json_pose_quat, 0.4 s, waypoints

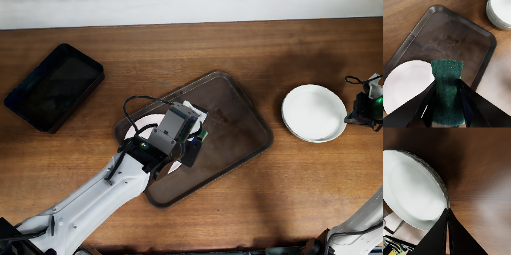R 362 -431 43, 8 26 -96, -33 -90 -28, 3. L 297 25 111, 42 -31 -85, -52 -85 6, 39. Camera 69 26 789, 36 -1 -93, -4 -100 -1
{"right": {"position": [0.362, -0.431, 0.043], "rotation": [0.138, -0.976, 0.170, -0.018], "gripper": 0.003}, "left": {"position": [0.297, 0.025, 0.111], "rotation": [0.100, 0.928, -0.252, 0.255], "gripper": 0.039}}

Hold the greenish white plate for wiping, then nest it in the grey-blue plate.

{"right": {"position": [0.368, -0.426, 0.044], "rotation": [0.165, -0.972, 0.166, -0.035], "gripper": 0.000}, "left": {"gripper": 0.036}}
